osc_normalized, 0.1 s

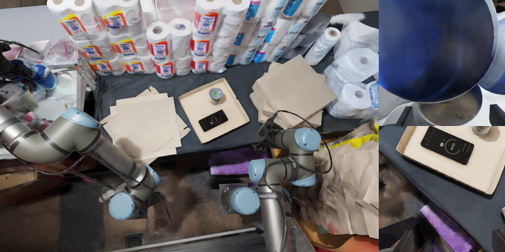R 278 -362 257, 26 19 -95, 76 -64 8, 88. L 551 724 328, -18 -5 -98, 27 -96 0, 87. Camera 67 0 1205, 29 -4 -96, -4 -100 3

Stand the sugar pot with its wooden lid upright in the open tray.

[0.000, 0.000, 0.000, 0.000, 0.000, 0.000, -1.00, -0.002, -0.002, -0.019, 0.000, 0.000, 0.000, -1.00]
